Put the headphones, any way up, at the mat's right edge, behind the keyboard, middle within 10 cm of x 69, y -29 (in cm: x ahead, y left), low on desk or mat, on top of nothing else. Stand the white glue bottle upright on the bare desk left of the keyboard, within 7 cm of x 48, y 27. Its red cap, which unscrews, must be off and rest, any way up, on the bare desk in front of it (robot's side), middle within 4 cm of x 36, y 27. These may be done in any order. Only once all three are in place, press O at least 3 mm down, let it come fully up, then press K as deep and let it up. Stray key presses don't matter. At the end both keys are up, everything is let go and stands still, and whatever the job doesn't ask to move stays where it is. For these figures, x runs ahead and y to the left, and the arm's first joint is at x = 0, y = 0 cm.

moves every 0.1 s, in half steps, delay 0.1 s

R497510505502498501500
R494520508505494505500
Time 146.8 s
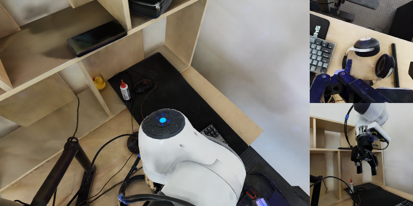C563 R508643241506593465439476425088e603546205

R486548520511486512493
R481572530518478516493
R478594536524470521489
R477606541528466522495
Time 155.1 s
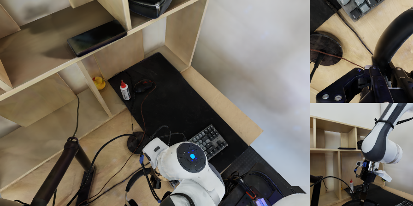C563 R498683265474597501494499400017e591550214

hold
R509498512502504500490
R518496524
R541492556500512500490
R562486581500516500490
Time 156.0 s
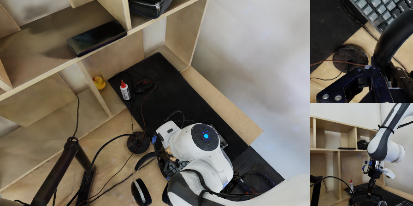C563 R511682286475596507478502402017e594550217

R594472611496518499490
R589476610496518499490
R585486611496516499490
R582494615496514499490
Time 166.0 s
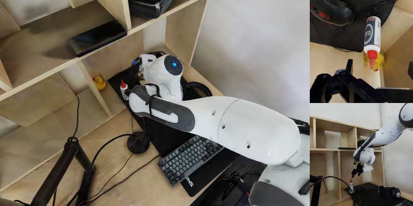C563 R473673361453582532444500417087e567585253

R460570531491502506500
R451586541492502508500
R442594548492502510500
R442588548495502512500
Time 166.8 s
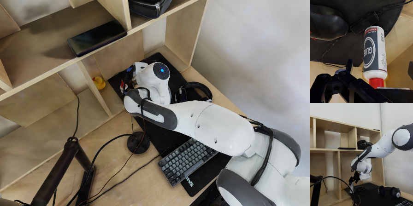C563 R462694367452583527444494417087e561607260

R474516527500502506500
R483508521500502506460
R487502516500500506460
R493498514501500504460
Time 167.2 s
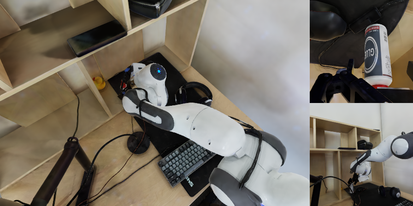C563 R460697369451583527444494418075e560615261

R497498511499500504460
R498498509499500504460
R500500508499500504460
R500502506499500504460
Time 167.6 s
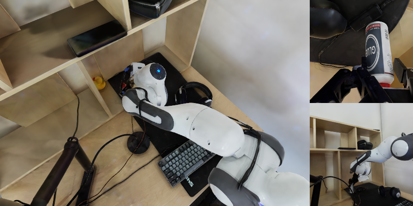C563 R459696370450582527444493418042e560616261

R499502504499500502460
R499494502500500502460
R498484500500500500460
R501460498
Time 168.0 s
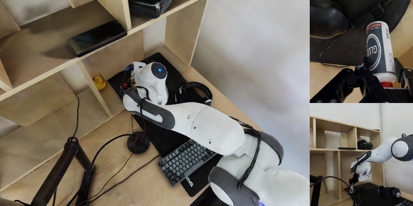C563 R459696371450582527443492418041e561616262

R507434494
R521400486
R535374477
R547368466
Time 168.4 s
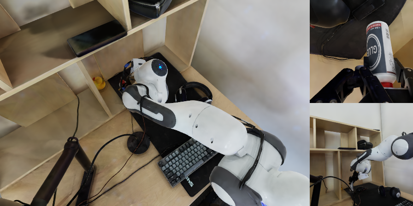C563 R459687372448581529443493418041e562611261

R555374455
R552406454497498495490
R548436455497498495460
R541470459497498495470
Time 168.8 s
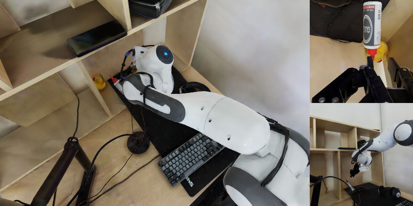C563 R463670371448580529443493418021e564599259

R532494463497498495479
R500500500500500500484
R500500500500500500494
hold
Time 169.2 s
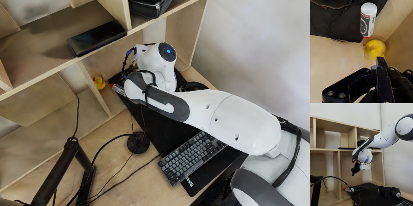C563 R464669370448581529443493418000e566595258

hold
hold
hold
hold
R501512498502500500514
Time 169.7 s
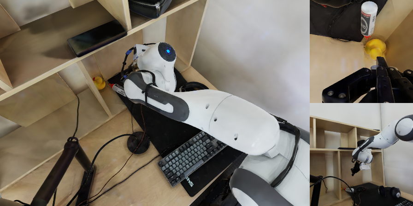C563 R464669370448581529443493418000e565595258

R501524498504500501512
R500560498511498501540
R498590499517498502535
R496616499521498503540
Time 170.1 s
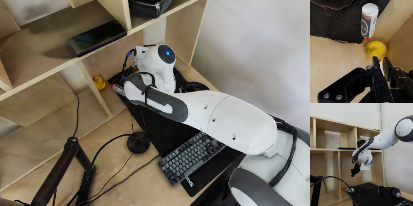C563 R463674370448580530444495417021e565598259

R496628499522498505540
R494618501522500505537
R495604505520500505529
R492580510516500504520
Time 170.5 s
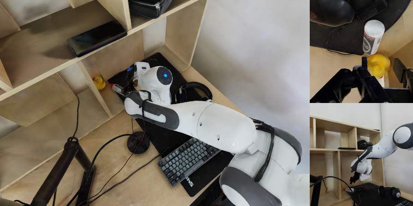C563 R462694370448577537445502417055e563606261

R487562516514500505511
R481544523510500506500
R476534527509500504500
R472532528507500504500
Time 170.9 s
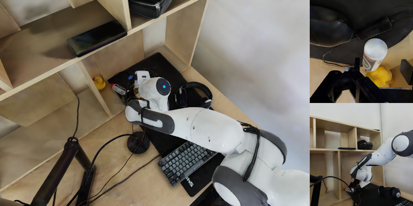C563 R461703371447576539445504417067e561615262

R469532526507500502500
R470534522507500502500
R472532521506500500500
R475524516
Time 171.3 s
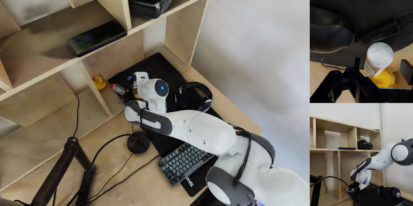C563 R459708373446574539445504417067e560625262

R479518514
R484508510
R487502507
R491500504
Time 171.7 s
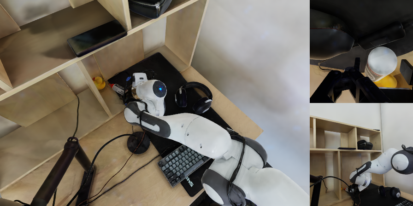C563 R457710375445574540445504417067e559632262

R493498504
R494500501
R496500501
R496502499
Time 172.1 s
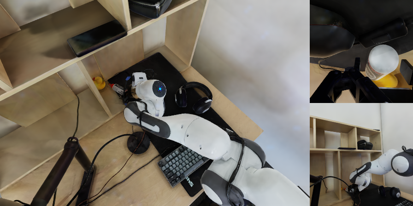C563 R456710375445574540445505417067e559634261

hold
hold
hold
R503500503
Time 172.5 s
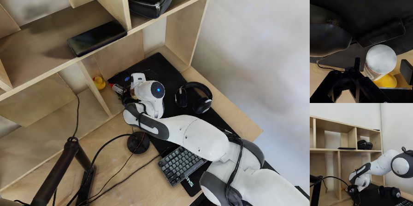C563 R456710375446574541445506417067e559635261

hold
hold
hold
hold
R502502500500500500486
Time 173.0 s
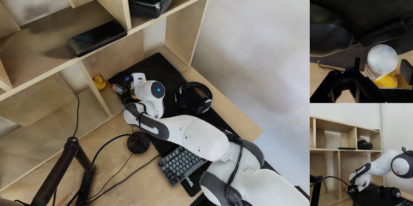C563 R456710375446574541445506417067e559635261

R502506500500500500486
R502504500500500500460
R502504500500500500460
R500502500500500500460
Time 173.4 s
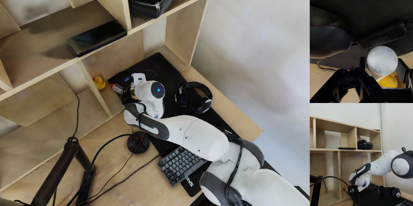C563 R456711375446574541445506417045e559635261

R500500500500500500460
R500500500500500500460
R500500500500500500460
R500496500500500500460
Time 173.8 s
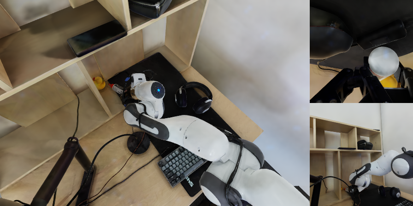C563 R456711375446574541445506417041e559635261

R502490500
R503476497
R507462496
R516442490
R523426484
R536412470
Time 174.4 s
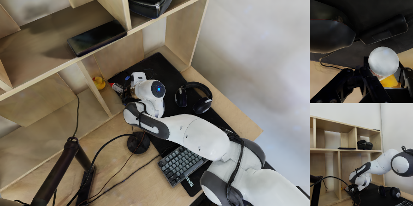C563 R457707376447573542444507418041e559630261

R547404455
R560400442
R569400429
R570408425496496499490
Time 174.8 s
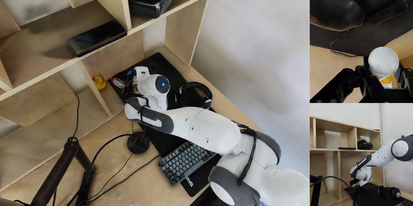C563 R462694375446572543443507418041e562613262

R567418423497496497490
R557438430497496497490
R546454437
R534470446
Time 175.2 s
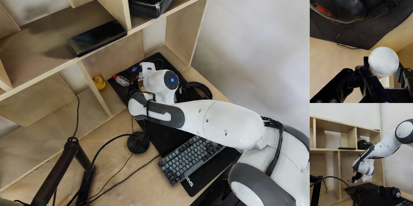C563 R468685370446573542444505418041e567599261

R524482457
R518486465
R514486472
R510484475
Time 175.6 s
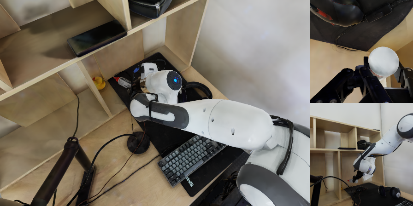C563 R470685368447574541444505417041e568594260

R509482477
R508486475
R509498477
R510510481
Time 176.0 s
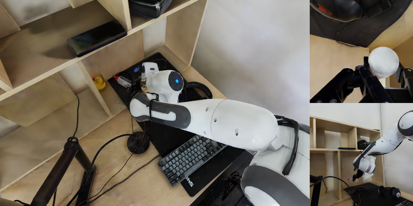C563 R470681366446573542444506417041e569591259

R508516490
R505514497
R500510502
R497502505
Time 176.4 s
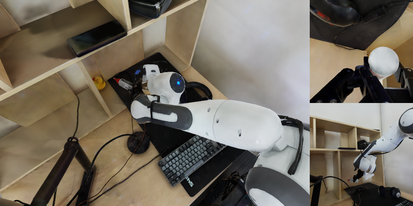C563 R472683364446574541445506417041e570590258

R495498505
R493498506
R495498505
R495498505
R495498505
R495500505
R495500505
R495502503
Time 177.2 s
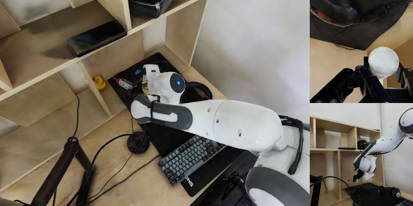C563 R472682365446574541445506417041e570590258

R497504503
R497506503
R496506501
R498506500
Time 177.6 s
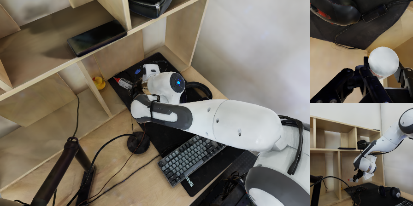C563 R471682365446574541445506417041e570590259

hold
hold
hold
hold
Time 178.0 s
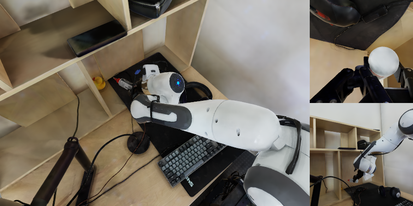C563 R471683365446573541445506417041e571590259

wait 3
R512502491500498500490
R522504482500496500490
R556510459498490500490
R590516440498486500490
R622518418498482499490
R640514401497478497490
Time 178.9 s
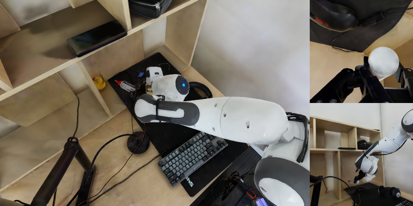C563 R478686361442572537449503414041e580588263

R647512387497476497490
R646512377497476497490
R647516372499476494490
R645522371499474494490
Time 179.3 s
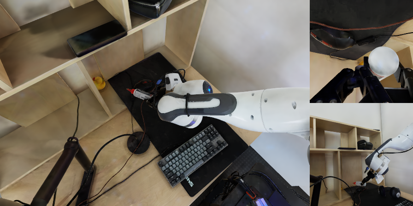C563 R497688350437572529458500409041e603583267

R639526372500474492490
R636528375500474494490
R621540383500478494490
R608548388500480494490
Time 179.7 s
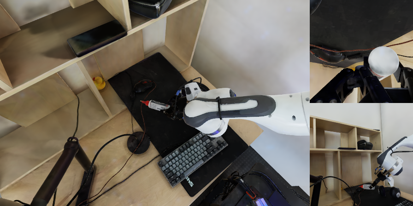C563 R516691337435572522467499405041e624581266

R582564401501484496490
R564574412501488498490
R542578428502492500490
R528578439502494500490
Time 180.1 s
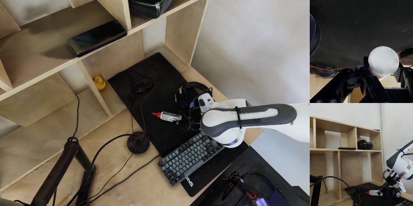C563 R528701326435573518472499404041e636584265

R517570454
R512564464
R508552473
R505544478
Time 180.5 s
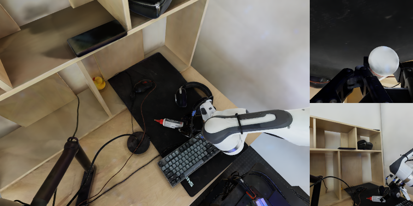C563 R531710323434573518473499404041e640591268

R503532481
R500524485
R501516487
R500512490503496497490
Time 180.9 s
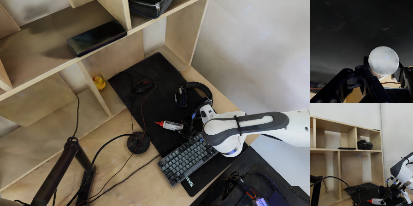C563 R531712322433572518473498404041e641594269

R501512489503496495490
R501512487503496495490
R501512487503496495490
R501510487
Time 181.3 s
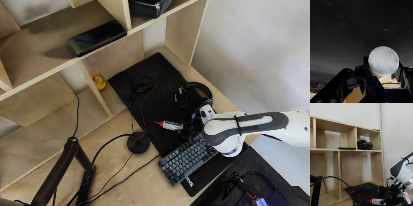C563 R531713322434573518474499404041e641595270

R501506489
R502502491
R504500493
R505498495
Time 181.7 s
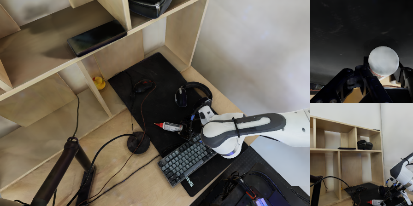C563 R530714321434573518475501403041e640595270

R505498497
R503498497
R503498497
R504498499
R504498499
R504498499
R504498499
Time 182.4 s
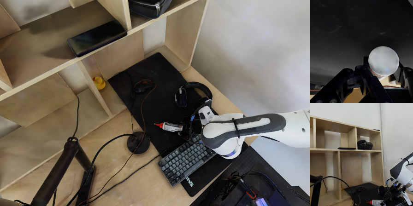C563 R530714320434573518475501403041e640595270

R504498499
hold
hold
hold
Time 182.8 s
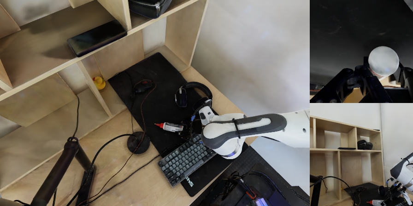C563 R531714320435574518474501403041e640594270

hold
hold
R498500500498500500517
R498502500498500500517
R498502500498500500537
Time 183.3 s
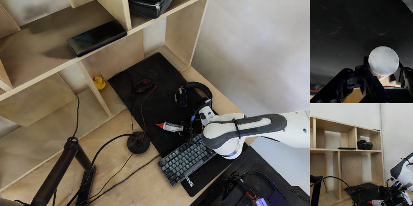C563 R531714320435574518474500403046e640594270

R498502500500498500531
R498500500500498498525
R496500501497498495517
R494500501494500485516
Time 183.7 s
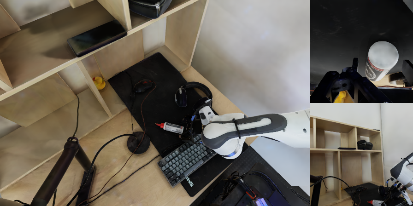C563 R531714320435574517475500403080e638593269

R493500504494500475508
R491498506492500467507
R488490509492500461500
R489484513494502458500
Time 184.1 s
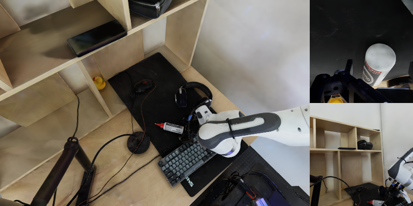C563 R530716319444582512476498403088e626584267

R489478515494502458500
R491478513494504458500
R492482508492504459500
R491490504491504457500
